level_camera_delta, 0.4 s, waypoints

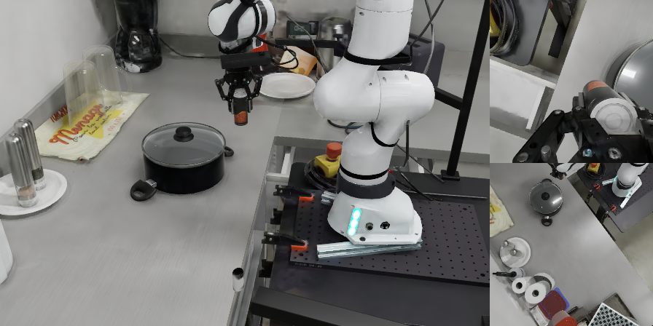R -13 736 1459, 6 98 -18, -98 3 -18, 41. Camera 947, 0 53 85, 100 0 0

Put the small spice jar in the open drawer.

R490491525503496504460
